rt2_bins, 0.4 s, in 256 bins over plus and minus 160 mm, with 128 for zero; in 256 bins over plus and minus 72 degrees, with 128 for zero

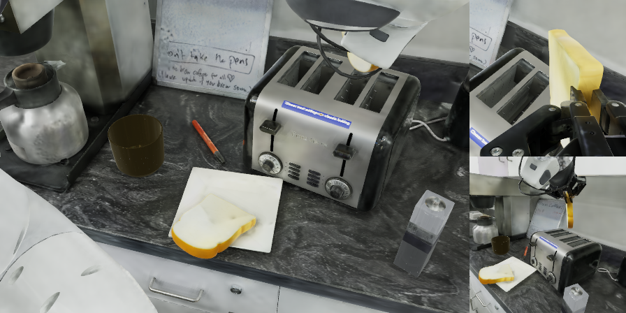R 507 -261 367, 82 15 -55, 34 -90 26, 13. Camera -210 -244 700, 71 19 -68, 26 -96 0

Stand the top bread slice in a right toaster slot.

0 139 107 110 149 117 90 255
